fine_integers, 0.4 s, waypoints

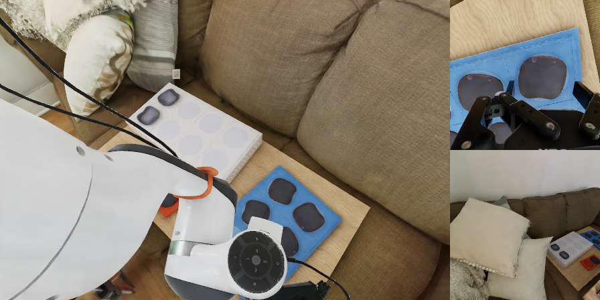R 301 -503 226, 0 0 -100, -94 35 0, 87. Camera 278 -518 880, 30 42 -86, 70 -71 -11
30077,-50313,22565,-17851,25815,-52,8666

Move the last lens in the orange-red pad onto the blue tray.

28244,-32027,24481,-20906,23497,-52,8780
